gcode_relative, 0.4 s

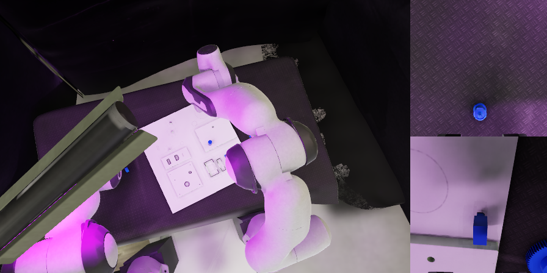R 533 -240 82, -46 -4 -89, 18 -98 -6, 30. L 461 210 74, -1 -1 -100, 13 -99 0, 27. Camera 194 -61 1257, 20 -7 -98, -32 -95 0

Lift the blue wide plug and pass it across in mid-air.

T1 G91 G1 X5.6 Y4.2 Z-1.5 A-0.3 B1.4 C-0.1 S31.5
T2 G91 G1 X0.0 Y0.0 Z0.0 A0.0 B0.0 C0.0 S28.2
